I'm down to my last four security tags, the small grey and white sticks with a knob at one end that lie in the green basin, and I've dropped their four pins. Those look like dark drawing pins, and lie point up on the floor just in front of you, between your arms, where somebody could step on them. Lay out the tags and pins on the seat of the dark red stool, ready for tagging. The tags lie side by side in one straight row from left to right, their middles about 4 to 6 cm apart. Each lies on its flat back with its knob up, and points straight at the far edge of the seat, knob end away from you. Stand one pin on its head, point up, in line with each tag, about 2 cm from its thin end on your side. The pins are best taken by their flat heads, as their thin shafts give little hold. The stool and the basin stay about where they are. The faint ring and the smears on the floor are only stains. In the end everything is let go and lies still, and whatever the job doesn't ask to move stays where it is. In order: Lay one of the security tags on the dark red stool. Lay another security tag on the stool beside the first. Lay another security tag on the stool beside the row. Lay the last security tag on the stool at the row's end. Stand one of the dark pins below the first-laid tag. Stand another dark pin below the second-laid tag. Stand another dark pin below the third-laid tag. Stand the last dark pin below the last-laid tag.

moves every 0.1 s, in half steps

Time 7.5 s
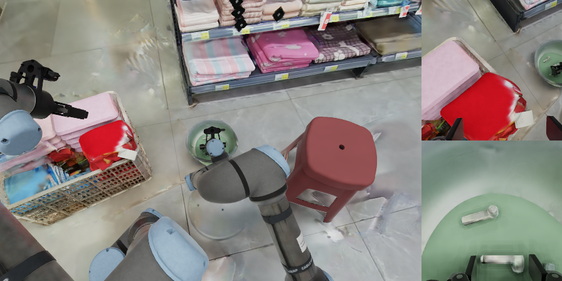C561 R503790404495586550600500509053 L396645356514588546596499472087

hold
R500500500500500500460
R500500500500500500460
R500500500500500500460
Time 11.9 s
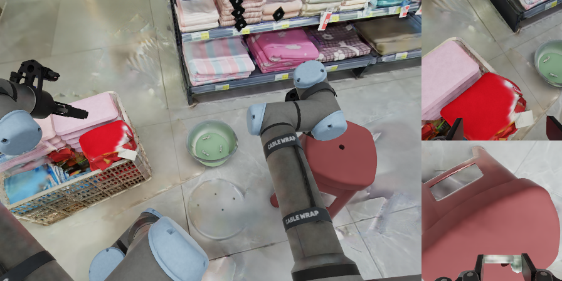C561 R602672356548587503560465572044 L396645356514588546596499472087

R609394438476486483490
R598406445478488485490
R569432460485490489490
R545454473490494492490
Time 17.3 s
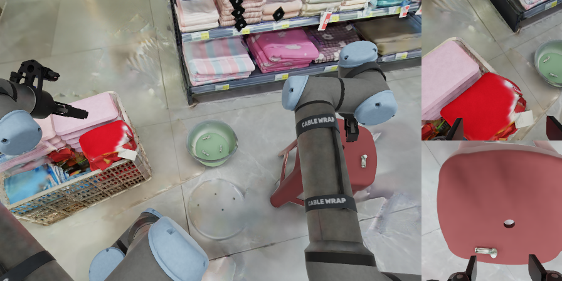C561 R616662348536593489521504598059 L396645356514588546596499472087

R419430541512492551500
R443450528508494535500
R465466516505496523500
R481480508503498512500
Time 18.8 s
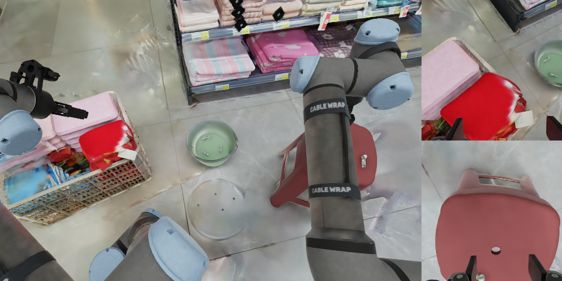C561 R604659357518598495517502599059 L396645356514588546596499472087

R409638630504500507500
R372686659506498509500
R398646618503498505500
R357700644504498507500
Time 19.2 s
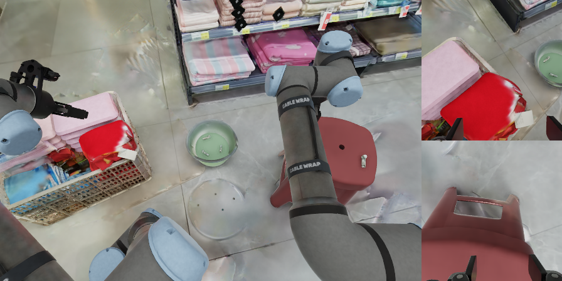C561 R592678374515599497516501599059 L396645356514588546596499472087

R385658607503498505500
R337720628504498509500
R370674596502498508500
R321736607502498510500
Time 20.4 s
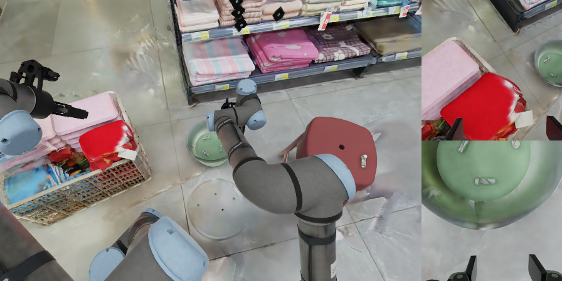C561 R538749402504600500514499599059 L396645356514588546596499472087

R345710489500498508500
R376668488499498506500
R384658480499498506500
R413622479
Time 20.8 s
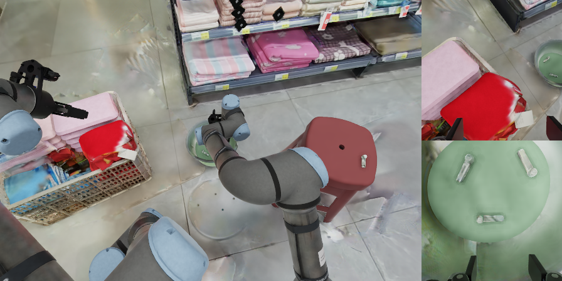C561 R522770401501600500513500599059 L396645356514588546596499472087

R441586483
R462554486
R479532490
R488518494
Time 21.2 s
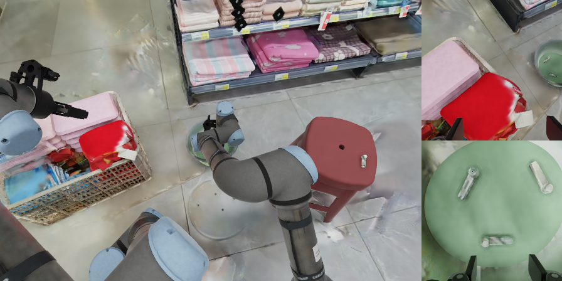C561 R517778400500600500513500599059 L396645356514588546596499472087

R493510496
R495508497
R497504497
hold
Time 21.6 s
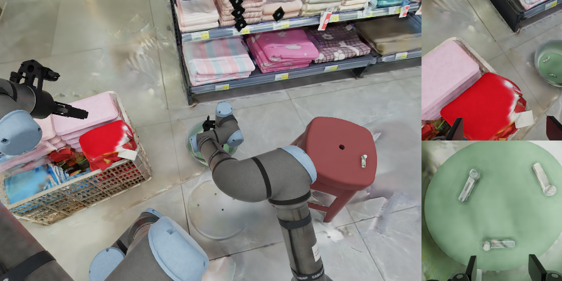C561 R516779400500600500513500599059 L396645356514588546596499472087

hold
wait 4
R500526502
R498574500
R496602501500502500500
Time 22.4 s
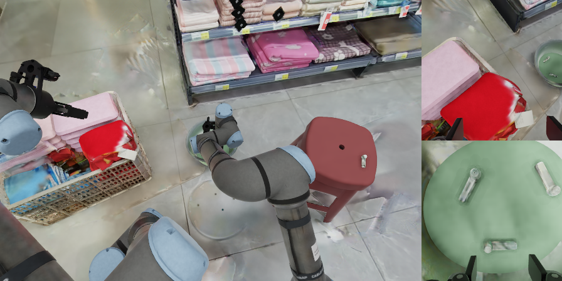C561 R516782399500600500513500599059 L396645356514588546596499472087

R496590501
R496564501
R498538500
R498518500
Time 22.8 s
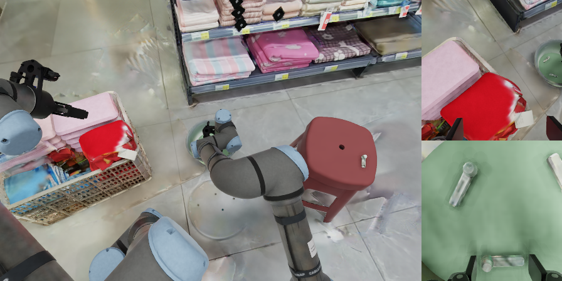C561 R516791399500600500514500599059 L396645356514588546596499472087

R498508500
hold
R500494500
R500492500
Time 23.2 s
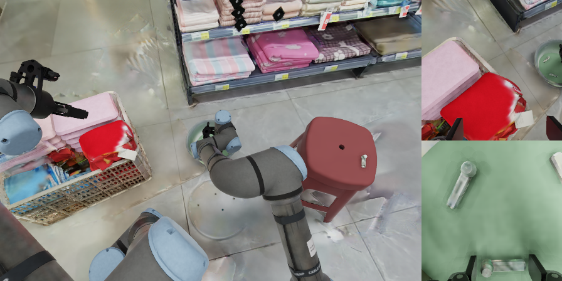C561 R516793399500600500514500599059 L396645356514588546596499472087

R500492500
R500492500
R500492500
R500494502
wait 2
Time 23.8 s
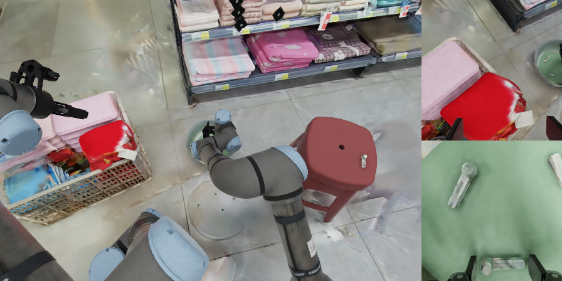C561 R515792399500600500514500599059 L396645356514588546596499472087

hold
hold
R500502500500500500460
R500502500500500500460
R500502500500500500460
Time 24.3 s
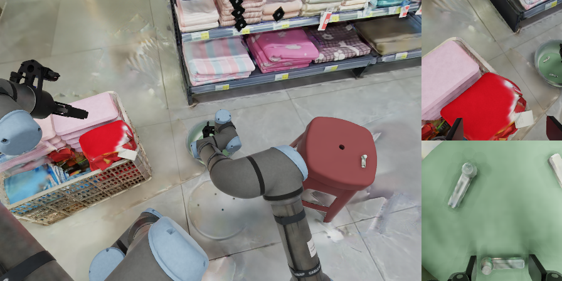C561 R515792399500600500514500599053 L396645356514588546596499472087

hold
R502502500500500500460
R502502500500500500460
R502502500500500500460
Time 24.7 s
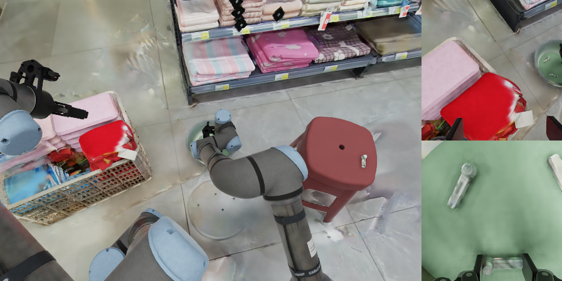C561 R515792399500600500514500599046 L396645356514588546596499472087

R502484500500500500460
R501466498
R494430499
R486394503
R478362503
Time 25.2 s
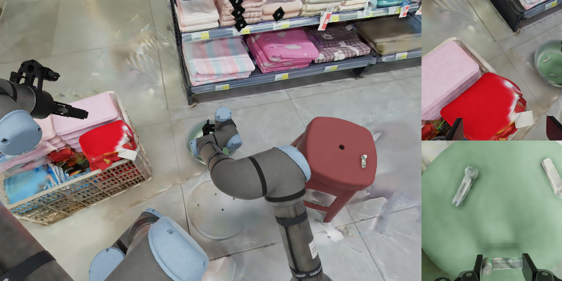C561 R515785400500600500514500599046 L396645356514588546596499472087

R470340503
R489330488500490500490
R510326473500480500490
R541336454500466500490
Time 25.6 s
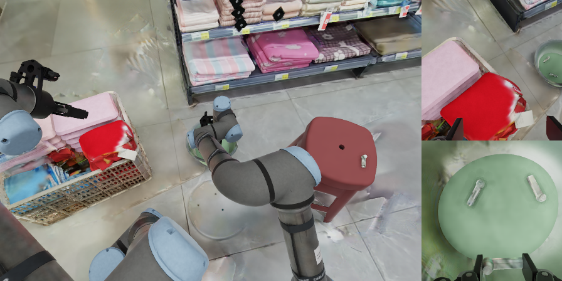C561 R514766399500600500511500599046 L396645356514588546596499472087

R565348436500454500490
R586358427500444500490
R595364421500440500490
R574398438500452500490
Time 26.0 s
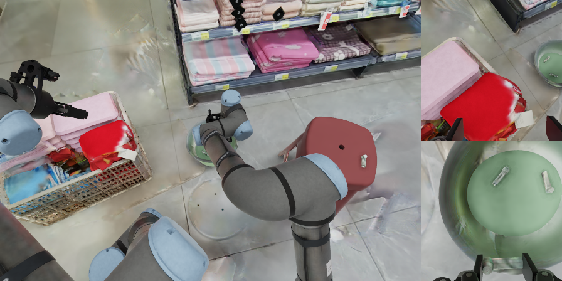C561 R523749391500600500489500599046 L396645356514588546596499472087

R578400437500450500490
R579400434500450500490
R588390428500444500490
R595382423500440500490
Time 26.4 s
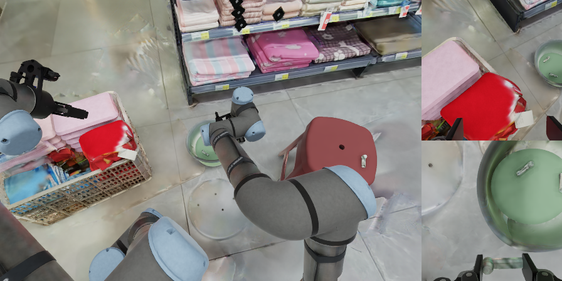C561 R532737383500600500468500595046 L396645356514588546596499472087

R600376417500436500490
R602374417500436500490
R577404435500450500490
R577402435500450500490
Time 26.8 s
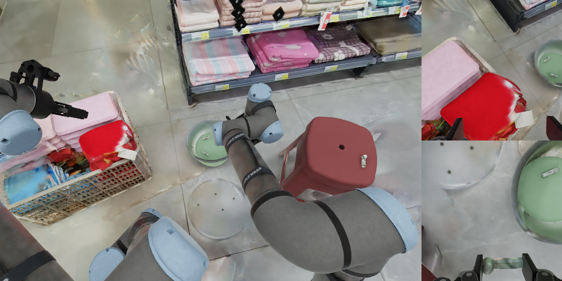C561 R543723374500600500446500584046 L396645356514588546596499472087

R579400434500450500490
R588392428500444500490
R595382423500440500490
R600378417500436500490
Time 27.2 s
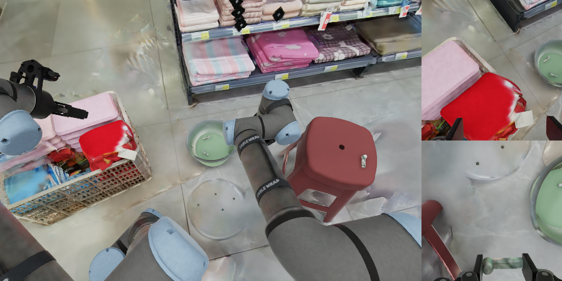C561 R553711367500600500428500570046 L396645356514588546596499472087

R601376415500436500490
R601374415500434500490
R601374415500434500490
R601374415500434500490
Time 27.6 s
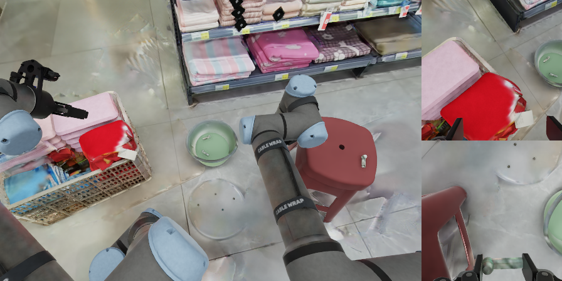C561 R566696357500600500412500548046 L396645356514588546596499472087

R575402435500450500490
R577402435500450500490
R579400434500450500490
R589390430500444500490
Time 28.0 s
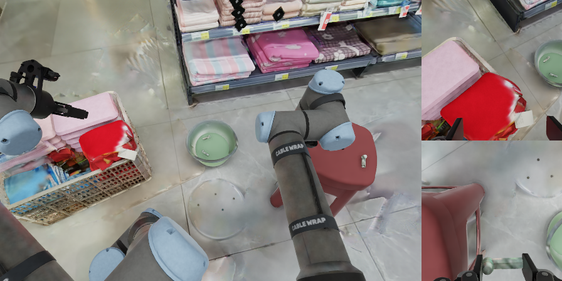C561 R576684349500600500404500527046 L396645356514588546596499472087

R600382436500446500490
R610380444500448500490
R606392459500454500490
R600404471500458500490
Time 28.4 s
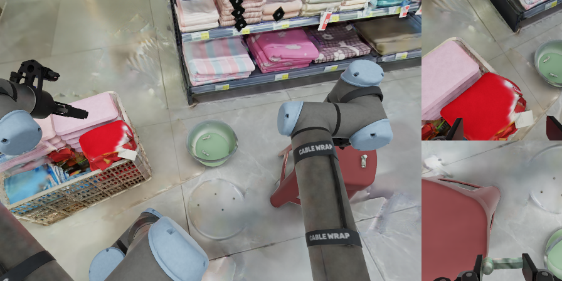C561 R588671342500600500400500506046 L396645356514588546596499472087

R572432481500470500490
R549456489500480500490
R527476494500490500490
R514488497
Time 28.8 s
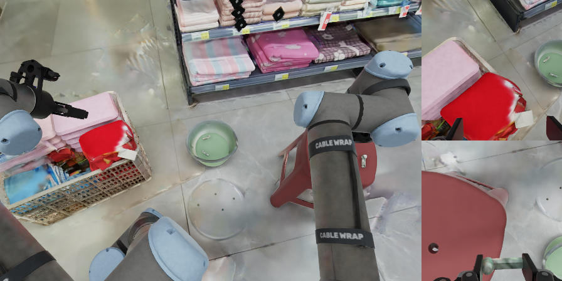C561 R595664341500600500400500496046 L396645356514588546596499472087

R506494499
hold
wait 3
R500502500500498500490
R504504501500494500490
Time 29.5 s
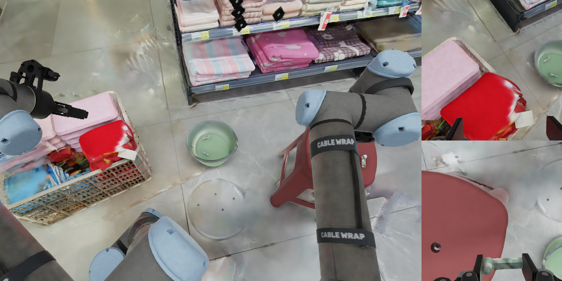C561 R596664341500600500400500495046 L396645356514588546596499472087

R513510501500486500490
R521516501500476500490
R531524503500466500490
R540530503500458500490
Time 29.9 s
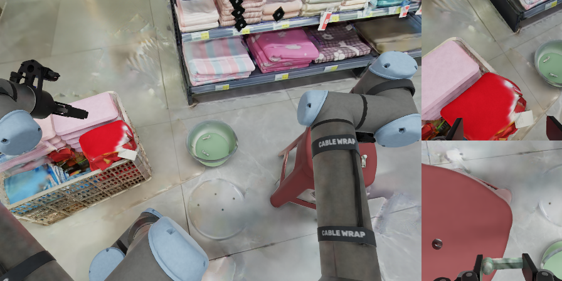C561 R598665341500600500401500486046 L396645356514588546596499472087

R548536503500448500490
R554542504500442500490
R560546503500436500490
R566548501500430500490
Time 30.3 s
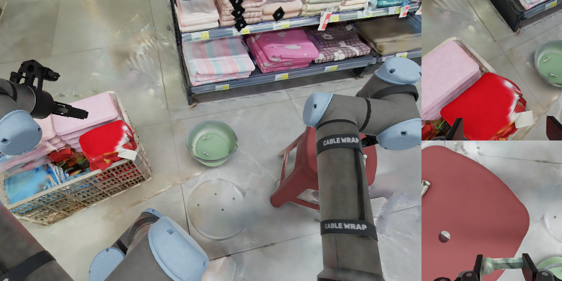C561 R604669341500600500407500464046 L396645356514588546596499472087

R570552500500426500490
R571554498500424500490
R573554495500422500490
R572554494500424500490
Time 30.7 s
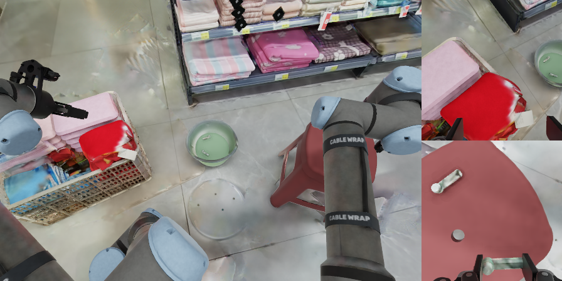C561 R613675341500600500423500437046 L396645356514588546596499472087

R572554492498424500490
R570552490498428500490
R565550489500432500490
R559546490500438500490
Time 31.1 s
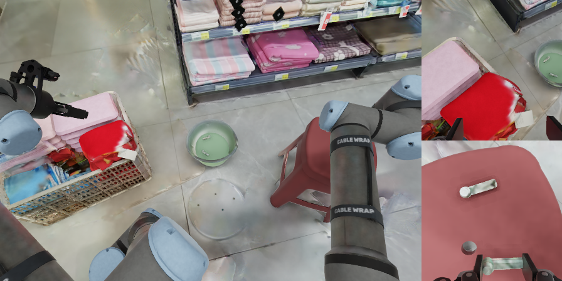C561 R621681340500600500445500416046 L396645356514588546596499472087

R553542490500444500490
R545536492500452500490
R537530491500460500490
R527522494500472500490
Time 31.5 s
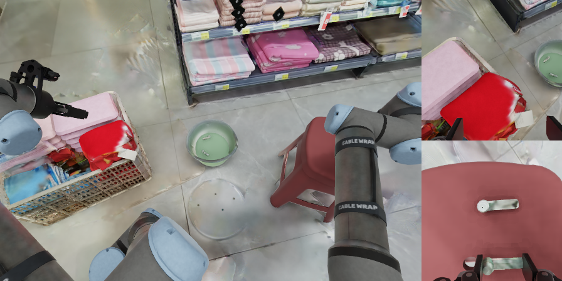C561 R627686339500600500464500407046 L396645356514588546596499472087

R518514496500482500490
R510508498500490500490
R504506499
R502504500
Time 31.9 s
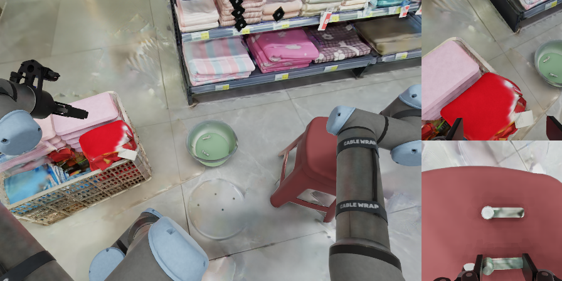C561 R628687339500600500470500405046 L396645356514588546596499472087

hold
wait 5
R504504499
R508508498500504500490
R507514496
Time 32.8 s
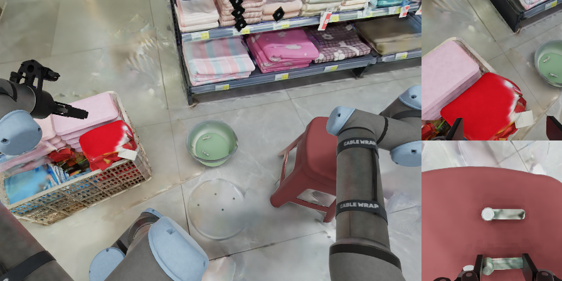C561 R629688339500600500470500405046 L396645356514588546596499472087

R507518496
R506514499
R504510499
R502506500500502500514
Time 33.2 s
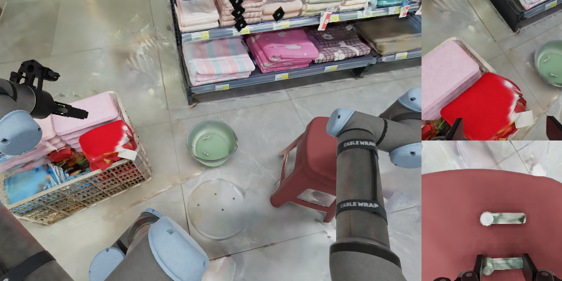C561 R629689338500600500469500405046 L396645356514588546596499472087

R502502500500500500514
R500500500500500500514
R500498500500500500514
R500482500500500500513
